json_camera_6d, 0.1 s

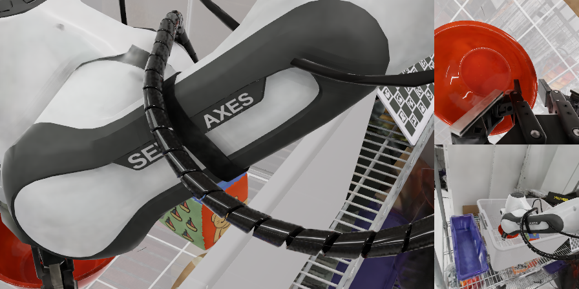R -161 148 696, -5 74 67, 30 66 -69, 30. Camera 576, 0 -80 -59
{"arm": {"position": [-0.161, 0.148, 0.696], "rotation": [0.953, -0.167, 0.254, 0.300, 0.655, -0.694], "gripper": 0.030}}

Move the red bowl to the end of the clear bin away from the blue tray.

{"arm": {"position": [-0.158, 0.145, 0.697], "rotation": [0.953, -0.183, 0.242, 0.301, 0.657, -0.691], "gripper": 0.000}}
